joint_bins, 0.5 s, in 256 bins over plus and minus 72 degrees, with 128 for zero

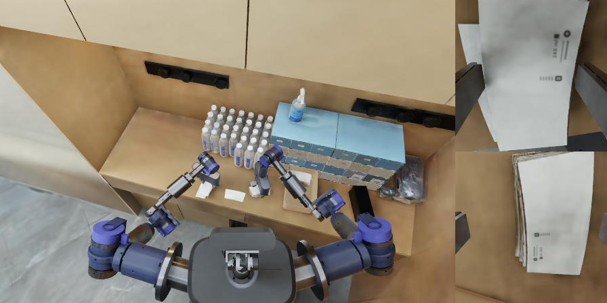R joints 139 -84 -116 -73 28 113 -60, 459 -134 67, 0 0 -100, 98 20 0, 88. L joints 46 94 -55 -68 -23 104 -23, 507 159 37, 1 0 -100, -48 -88 0, 61. Camera -180 23 1462, 54 1 -84, -1 -100 -2

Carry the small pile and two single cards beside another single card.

128 128 128 128 128 128 128 250 133 126 126 123 130 129 122 140
